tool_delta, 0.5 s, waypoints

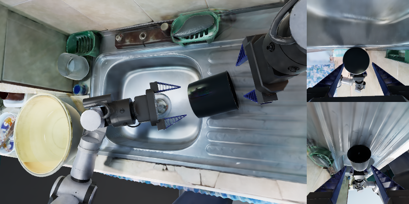R -17 557 105, -40 91 -7, 19 0 -98, 77. L -208 658 68, 92 36 18, -19 0 98, 91. Camera 696, -42 90 10, 91 42 0

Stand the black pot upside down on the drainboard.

R501502500499500498501 L513497512498500500501
